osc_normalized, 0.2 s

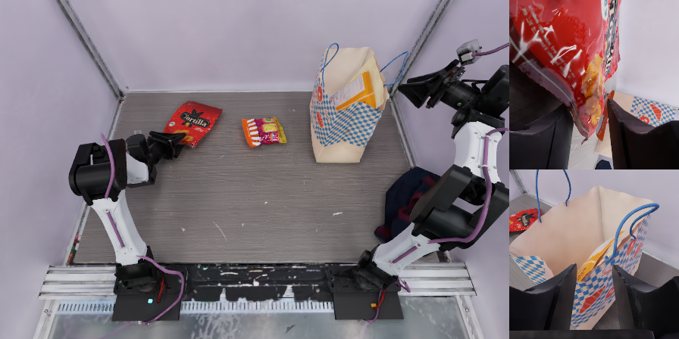R 442 -411 331, 76 65 -3, 65 -76 -7, 40. L 487 272 37, 88 -32 -34, 31 -13 94, 34. Camera -115 -6 855, 50 1 -87, -1 -100 -1

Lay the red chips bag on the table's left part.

[0.000, 0.000, 0.000, 0.000, 0.000, 0.000, 0.10, -0.006, 0.001, -0.011, 0.007, 0.015, -0.002, 0.22]
